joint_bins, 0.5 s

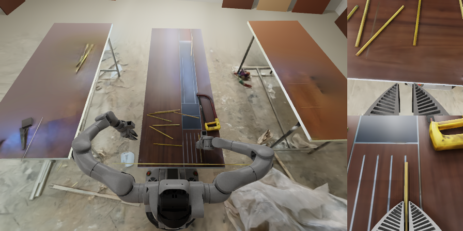R joints 9 -71 -123 -129 127 -14 -56, 475 -225 23, 40 0 -92, 1 -100 0, 5. L joints -24 66 134 -84 -41 3 -59, 508 299 77, 3 -42 -91, -100 -8 1, 25. Camera -179 18 1380, 57 -1 -82, 0 -100 2

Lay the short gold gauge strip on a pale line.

134 133 115 130 126 134 132 0 128 128 128 128 128 128 128 56
